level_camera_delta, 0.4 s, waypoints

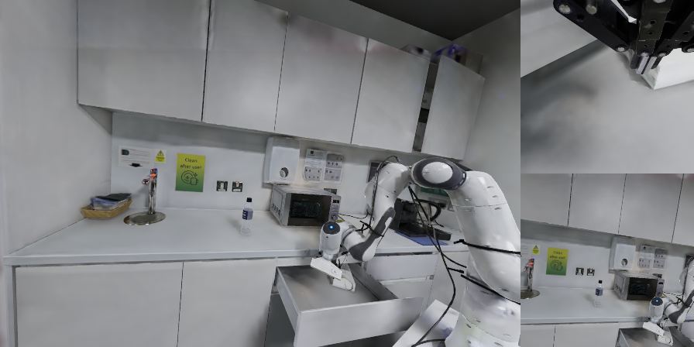R 425 572 830, 23 89 40, 83 4 -55, 0. Camera 466, 1 10 100, 99 -11 0

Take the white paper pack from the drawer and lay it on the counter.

R514520509505498492500
